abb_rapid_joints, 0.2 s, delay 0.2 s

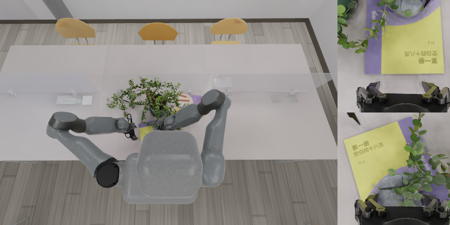R joints 29 75 -111 105 94 -22 13, 323 34 19, 5 29 -96, 98 -18 0, 89. L joints 148 38 -62 -109 -51 27 7, 303 224 21, 5 -21 -98, -98 -18 -1, 89. Camera 12 -38 1338, 33 0 -94, -1 -100 0
T_ROB_R: MoveAbsJ [29.1,75.0,-111.2,104.6,93.7,-22.0,13.3], vmax, fine, tool0;
T_ROB_R: g_MoveTo 89.0;
T_ROB_L: MoveAbsJ [148.0,37.6,-62.4,-109.3,-51.5,27.1,6.7], vmax, fine, tool0;
T_ROB_L: g_MoveTo 89.4;

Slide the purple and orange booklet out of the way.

T_ROB_R: MoveAbsJ [30.9,74.1,-111.2,106.4,94.1,-22.4,13.2], vmax, fine, tool0;
T_ROB_R: g_MoveTo 89.1;
